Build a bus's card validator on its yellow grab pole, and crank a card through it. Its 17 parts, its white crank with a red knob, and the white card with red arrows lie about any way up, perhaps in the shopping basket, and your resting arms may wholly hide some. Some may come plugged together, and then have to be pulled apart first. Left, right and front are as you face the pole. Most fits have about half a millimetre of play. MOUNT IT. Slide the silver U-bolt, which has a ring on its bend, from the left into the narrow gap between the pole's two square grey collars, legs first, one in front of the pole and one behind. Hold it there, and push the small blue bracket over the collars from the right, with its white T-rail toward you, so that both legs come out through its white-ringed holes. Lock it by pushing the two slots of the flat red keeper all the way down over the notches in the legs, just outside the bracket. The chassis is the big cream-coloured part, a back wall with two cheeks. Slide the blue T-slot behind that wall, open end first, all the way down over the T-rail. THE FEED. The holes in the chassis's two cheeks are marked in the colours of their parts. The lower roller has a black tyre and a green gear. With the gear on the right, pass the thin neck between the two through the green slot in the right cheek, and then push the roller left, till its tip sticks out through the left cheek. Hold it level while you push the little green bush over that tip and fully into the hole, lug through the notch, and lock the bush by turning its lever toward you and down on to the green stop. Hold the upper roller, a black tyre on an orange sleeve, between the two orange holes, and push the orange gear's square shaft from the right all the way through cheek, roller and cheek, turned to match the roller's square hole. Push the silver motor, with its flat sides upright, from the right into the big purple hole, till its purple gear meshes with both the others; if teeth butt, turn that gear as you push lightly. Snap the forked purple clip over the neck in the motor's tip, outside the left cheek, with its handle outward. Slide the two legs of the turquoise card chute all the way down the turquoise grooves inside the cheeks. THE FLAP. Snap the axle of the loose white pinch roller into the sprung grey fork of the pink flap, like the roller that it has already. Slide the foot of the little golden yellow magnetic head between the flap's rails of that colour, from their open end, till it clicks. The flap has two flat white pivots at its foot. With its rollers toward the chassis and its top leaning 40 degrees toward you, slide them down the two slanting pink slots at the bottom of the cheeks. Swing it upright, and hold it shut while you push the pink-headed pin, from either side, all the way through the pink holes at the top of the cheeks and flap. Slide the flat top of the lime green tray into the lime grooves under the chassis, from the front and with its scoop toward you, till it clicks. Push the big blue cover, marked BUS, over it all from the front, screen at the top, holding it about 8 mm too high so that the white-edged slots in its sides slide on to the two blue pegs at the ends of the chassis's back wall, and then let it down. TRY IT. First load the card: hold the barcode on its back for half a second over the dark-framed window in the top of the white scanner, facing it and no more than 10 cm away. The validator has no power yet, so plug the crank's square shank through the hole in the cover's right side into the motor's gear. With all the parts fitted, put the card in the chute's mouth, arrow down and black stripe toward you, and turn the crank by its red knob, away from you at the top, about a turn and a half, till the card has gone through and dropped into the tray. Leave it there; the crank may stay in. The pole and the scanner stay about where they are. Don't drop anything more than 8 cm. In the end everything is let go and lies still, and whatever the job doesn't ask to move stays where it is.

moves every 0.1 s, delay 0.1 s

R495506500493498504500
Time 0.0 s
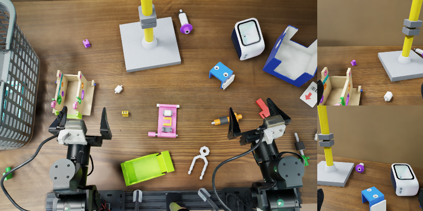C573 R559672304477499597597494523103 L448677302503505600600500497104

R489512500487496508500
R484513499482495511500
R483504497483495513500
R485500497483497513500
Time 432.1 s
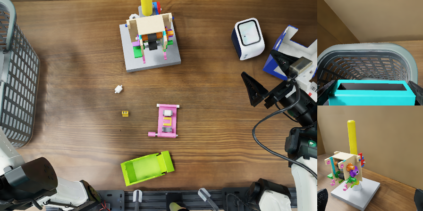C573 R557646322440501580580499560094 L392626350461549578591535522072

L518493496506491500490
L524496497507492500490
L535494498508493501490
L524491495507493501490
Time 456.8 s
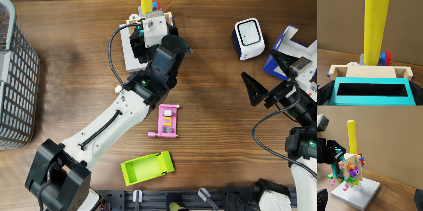C573 R557646322440501580580499560094 L494657355483529594598495519072

L502510498
L502510498
L502510498
L502510498
L502510498
L502510498
L502510498
L502510498
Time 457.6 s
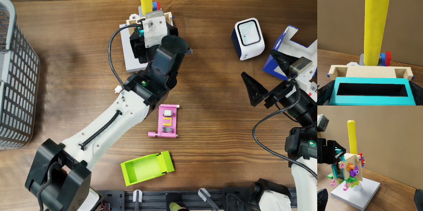C573 R557646322440501580580499560094 L494657355483529594598495519072

L502505499498502502500
L503501499497501503500
L503499500497501503500
L503496500497501504500
L503496500498502504500
L503496500498502505500
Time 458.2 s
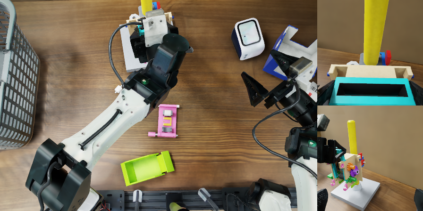C573 R557646322440501580580499560094 L494657355483531594598496520072

L503498500499502505500
L503499500499501504500
L503500499500501504500
L503501499501501504500
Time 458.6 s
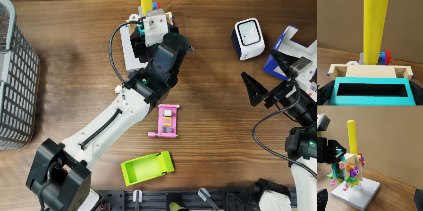C573 R557646322440501580580499560094 L494657355483531593598496519072

L502502500500501504500
L501504501499501504500
L501505501497502504500
L501505502496502503500
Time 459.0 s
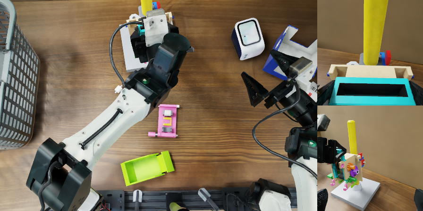C573 R557646322440501580580499560094 L494657355482530594598496520072

L502506501498502503500
L502506499499502503500
L501507500500502502500
L500508500
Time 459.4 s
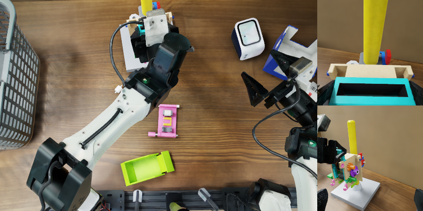C573 R557646322440501580580499560094 L494657355482530594598496520072

L500508500
L500508500498502502500
L500508500498502502500
L500508500498502502500
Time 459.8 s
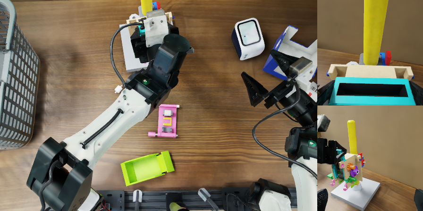C573 R557646322440501580580499560094 L494658355482530594598496520072

L500508500498502502500
L500508500498502502500
L500508500498502502500
L500508500498502502500
L500508500498502502500
L500508500498502502500
L500508500498502502500
L500508500498502502500
L500508500498502502500
L501507500
L502507499498500501500
L503510499497501502500
L504513498496502502500
L504515498496502502500
L505517498496502503500
L503518499496501503500
L500519500496501503500
L500519500497500502500
L500520500497500502500
L501521500497501502500
L503523499497501502500
L503523499497501502500
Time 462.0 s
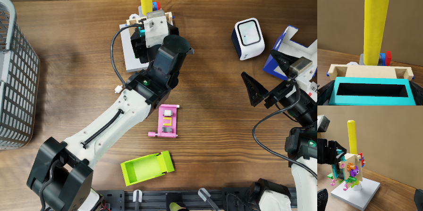C573 R557646322440501580580499560094 L494658355482528594598495521072

L503524499496501502500
L503524499495502502500
L503524499495502502500
L503524499495502502500
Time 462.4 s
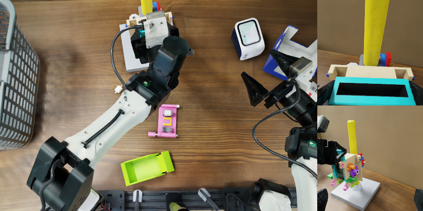C573 R557646322440501580580499560094 L494658355481527594598495521072

L503524499495502502500
L503524499495502502500
L503524499495502502500
L503524499495502502500
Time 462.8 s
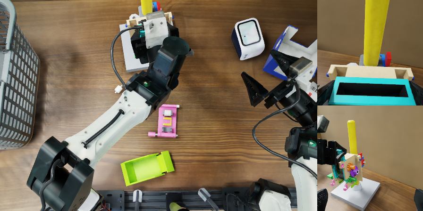C573 R557646322440501580580499560094 L494658355481527595598495521072

L503524499495502502500
L503524499495502502500
L503524499494502502500
L503524499494502502500
